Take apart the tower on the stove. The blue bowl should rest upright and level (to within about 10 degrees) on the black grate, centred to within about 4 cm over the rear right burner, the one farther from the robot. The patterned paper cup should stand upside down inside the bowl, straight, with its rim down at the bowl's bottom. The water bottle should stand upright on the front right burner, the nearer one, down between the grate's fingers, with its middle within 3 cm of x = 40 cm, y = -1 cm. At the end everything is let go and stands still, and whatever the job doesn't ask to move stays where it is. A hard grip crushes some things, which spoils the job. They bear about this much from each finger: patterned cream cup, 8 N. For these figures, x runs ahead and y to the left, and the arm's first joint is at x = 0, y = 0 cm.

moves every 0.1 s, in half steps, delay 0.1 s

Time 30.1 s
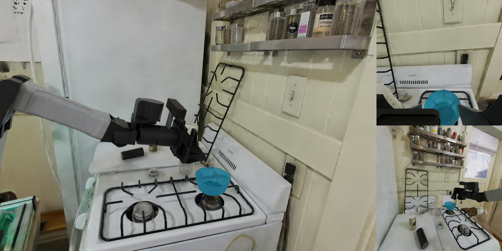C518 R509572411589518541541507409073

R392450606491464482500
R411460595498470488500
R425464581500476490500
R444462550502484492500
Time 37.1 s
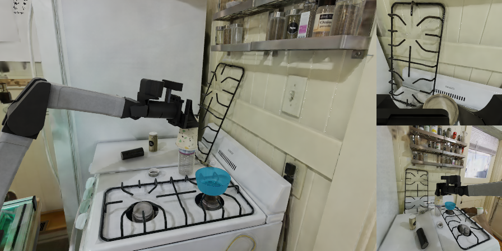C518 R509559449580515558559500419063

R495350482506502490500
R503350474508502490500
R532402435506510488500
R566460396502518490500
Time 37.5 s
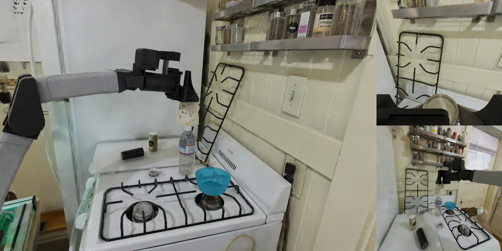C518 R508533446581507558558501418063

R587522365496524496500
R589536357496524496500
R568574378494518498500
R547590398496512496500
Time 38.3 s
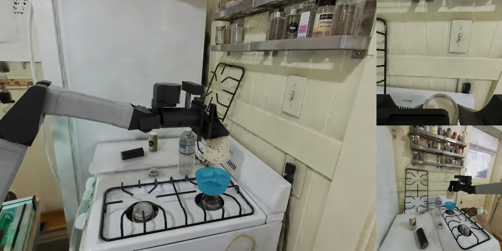C518 R531563415592505538538500408063

R480558493496494498500
R484548493496496500500
R488530494496496500500
R490520494496496500500
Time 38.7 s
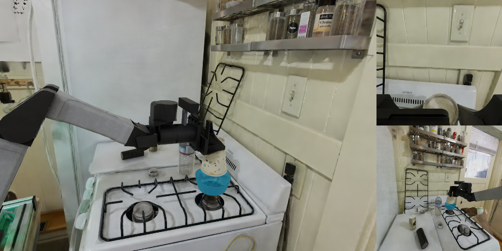C518 R529570414592503538538500408063

R490516496494496500500
R490516496494496502500
R490518496494496502500
R490516496494496502500
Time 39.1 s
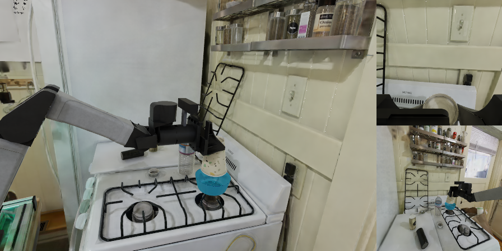C518 R529570414592503539539499408063

R492510496
R494498496
R496492496
R498488496
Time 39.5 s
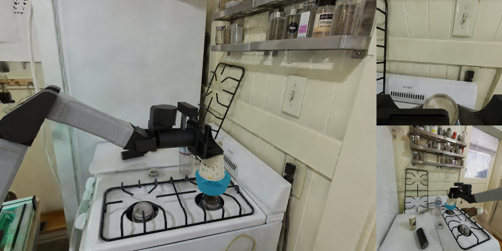C518 R528573414591506540540497408063

R498486496
R498484498
R498484498
R498484498
R498486498
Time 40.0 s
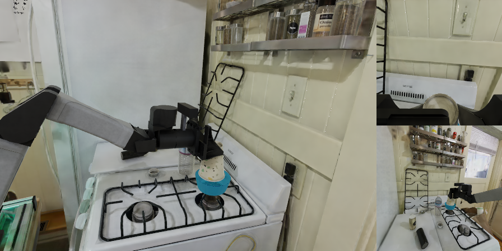C518 R528573414591506540540497409063

R498490500
hold
hold
hold
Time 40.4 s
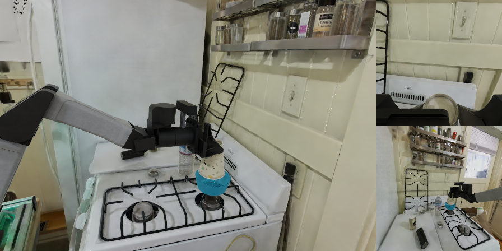C518 R528571414591505540540497409063

hold
R502512500
R504522502500500504500
R506542502498500508500
R508558504496500510500
R510572504494500512500
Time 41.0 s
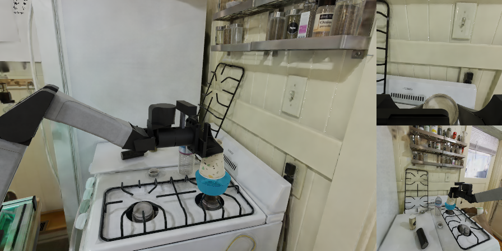C518 R528571414591504540540497409063

R512588506495500516500
R514596506493500516500
R514600506493500518500
R512590504495500516500
R510578504494500514500
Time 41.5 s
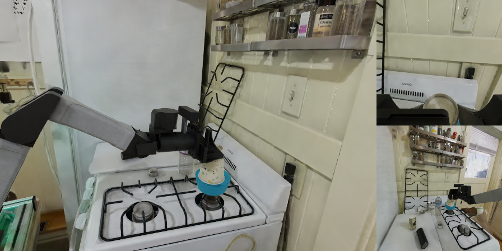C518 R529578414591508540540497409063

R508570504494500512500
R508564504496500512500
R506562504496500512500
R506562502496500510500
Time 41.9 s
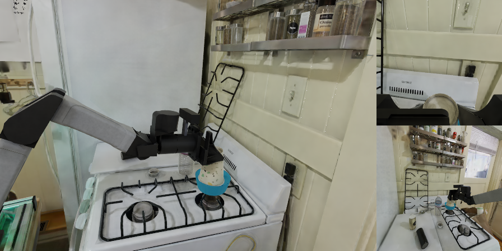C518 R529578414591508540540497409063

R506562502496500510500
R506562502496500512500
R506554502496500510500
R504532502498500506500
R500510500
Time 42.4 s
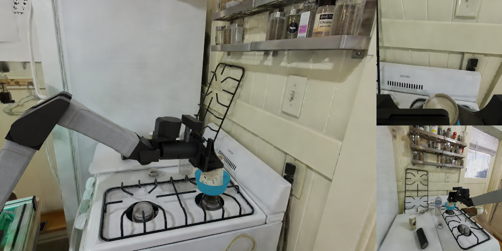C518 R530586415591513540540497409063

hold
hold
R500502502500500502511
R500502502500500502511
R500500500500500500507
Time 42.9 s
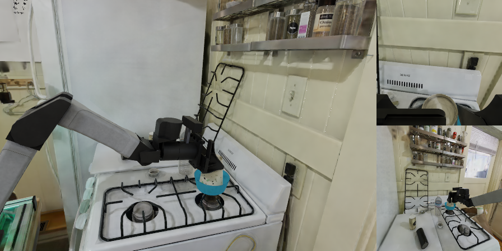C518 R529587414591514540541497409075

R502494502
R502494502
R502494502
R486482494
R472470489502500494500
R431460478502498500500
R399434469500498504500
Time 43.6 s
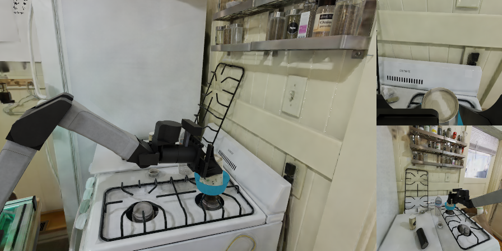C518 R527591413590517540541497409075

R370418488500492508500
R354422511498486512500
R362444561500478510500
R376466604500470506500
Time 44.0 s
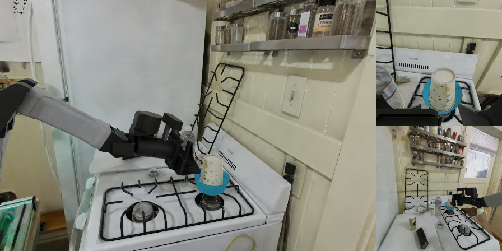C518 R505585411586529543545499411075

R400478612502470502500
R413482597502472500500
R438474564504480496500
R452470546504486496500
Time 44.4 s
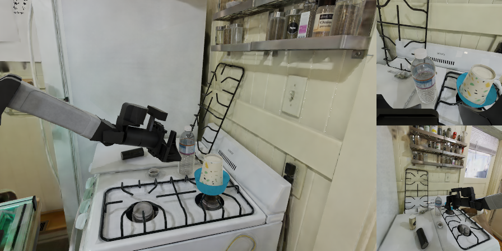C518 R492587429577532556559500419075

R467470525504492494500
R476466513504496494500
R482468505504498494500
R484466503504498494500
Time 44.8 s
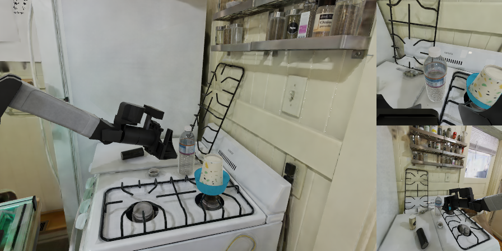C518 R489587431575533558561500421075

R484466503504498494500
R486466502504498494500
R488468502504498494500
R492480502
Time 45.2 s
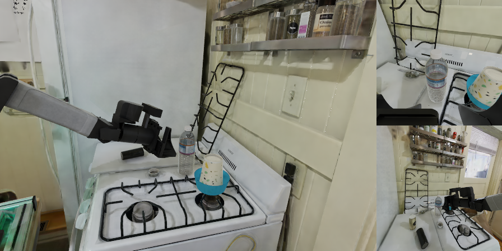C518 R488583432575530559561500421075

R496494500
hold
R502504500
hold
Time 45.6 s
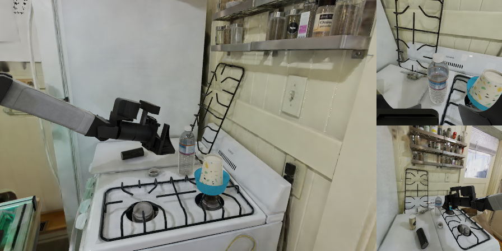C518 R487583432575529559562500421075

hold
R514504512
R525508523
R547514542500496500500
R568520562500494500500
R572522566500494500500
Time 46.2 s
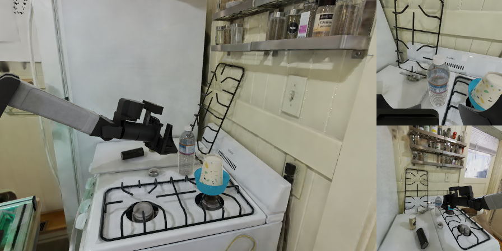C518 R492584436575529559562500422075

R568522562500494500500
R560518554500494500500
R554518550
R545518542
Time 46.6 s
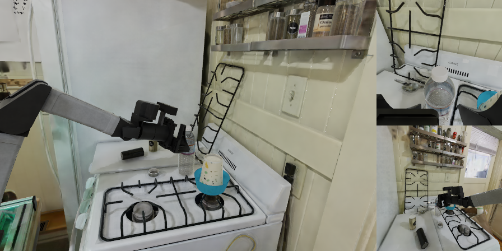C518 R502586444574528561563501422075

R539518535
R525516525
R517514517
R510514514
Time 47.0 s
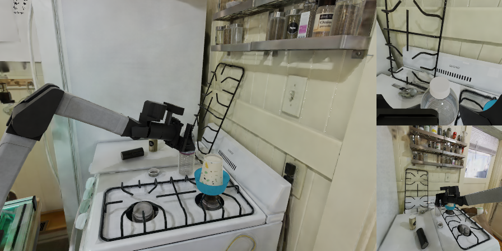C518 R505586447574528561563501422075

R510516512
R510518512
R508518512
R506516508
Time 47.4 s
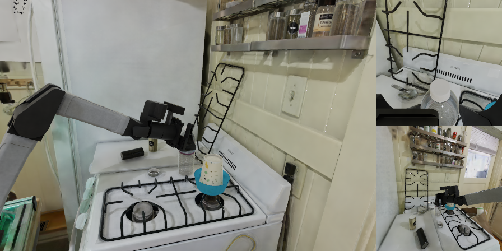C518 R506587448574528561564501423075

R504510504
R504500502
R502496500
hold
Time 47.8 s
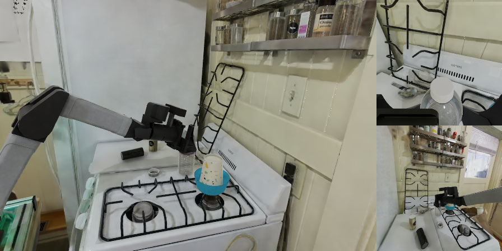C518 R506588449573529562564501424075

hold
hold
R502500498500500500494
R500500500500500500494
R500500500500500500488
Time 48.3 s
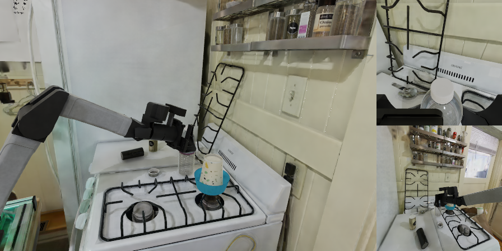C518 R506588449573529562565500424068

R500500500500500500488
R500500500500500500489
R500500500500500502492
R500500498500502502494
